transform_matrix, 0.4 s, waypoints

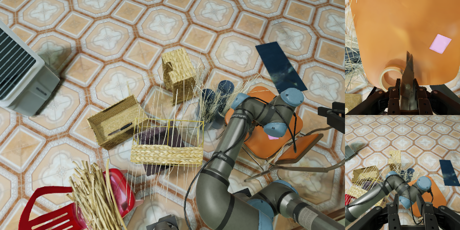R 279 -332 1067, 60 0 -80, -1 -100 0, 40. L 388 -428 558, 0 0 -100, -96 -27 0, 28. Camera 241 98 1487, 33 -11 -94, -32 -95 0
right matrix: 0.799 -0.005 0.601 0.279 -0.005 -1.000 -0.002 -0.332 0.601 -0.002 -0.799 1.067; gripper: 0.040
left matrix: 0.274 -0.962 0.002 0.388 -0.962 -0.273 0.002 -0.428 -0.001 -0.003 -1.000 0.558; gripper: 0.028

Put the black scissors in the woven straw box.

right matrix: 0.799 -0.006 0.601 0.279 -0.006 -1.000 -0.002 -0.332 0.601 -0.002 -0.799 1.067
left matrix: 0.228 -0.974 0.018 0.410 -0.974 -0.228 0.013 -0.283 -0.009 -0.020 -1.000 0.583; gripper: 0.000
